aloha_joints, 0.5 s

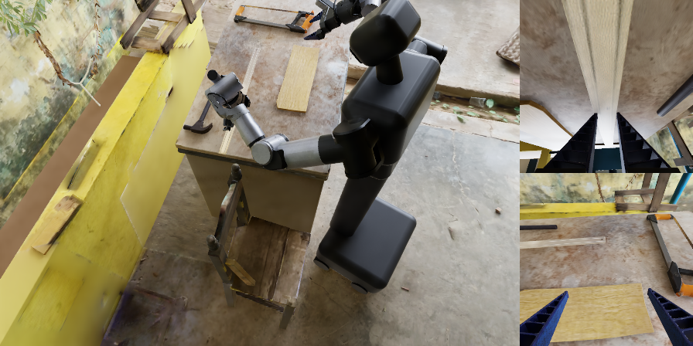R joints -19 -46 -28 -133 -60 91 -83, 440 -307 201, 79 24 -57, 30 -95 1, 103. L joints -62 30 -11 -68 60 90 -45, 532 90 69, 20 -43 -88, 94 35 4, 27. Camera -109 811 1204, 29 -38 -88, -83 -56 -4
[-1.075, 0.517, -0.200, -1.183, 1.043, 1.579, -0.784, 0.26, -0.325, -0.807, -0.482, -2.315, -1.045, 1.586, -1.449, 1.00]

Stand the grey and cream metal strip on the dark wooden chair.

[-1.032, 0.723, -0.178, -1.356, 1.237, 1.712, -0.558, 0.00, -0.325, -0.807, -0.482, -2.315, -1.045, 1.586, -1.449, 1.00]
